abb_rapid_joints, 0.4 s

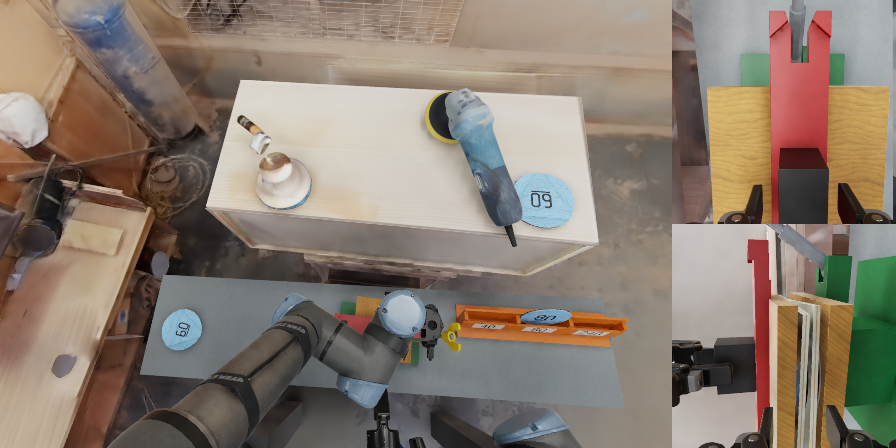R joints 34 -141 -139 -60 31 -107, 209 6 812, 98 7 -18, -18 -1 -98, 40. L joints -119 -110 -129 -31 90 -295, 326 -1 868, 0 0 -100, -100 6 0, 54. Camera 252 84 1770, 35 5 -94, 6 -100 -3
T_ROB_R: MoveAbsJ [34.0,-140.9,-139.2,-60.4,31.4,-107.0], vmax, fine, tool0;
T_ROB_R: g_MoveTo 39.6;
T_ROB_L: MoveAbsJ [-118.7,-109.7,-129.4,-31.0,90.1,-295.5], vmax, fine, tool0;
T_ROB_L: g_MoveTo 54.1;

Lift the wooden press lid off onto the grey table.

T_ROB_R: MoveAbsJ [34.0,-140.7,-139.4,-60.4,31.5,-107.0], vmax, fine, tool0;
T_ROB_R: g_MoveTo 26.1;
T_ROB_L: MoveAbsJ [-118.7,-111.0,-129.6,-29.4,90.1,-295.5], vmax, fine, tool0;
T_ROB_L: g_MoveTo 50.5;
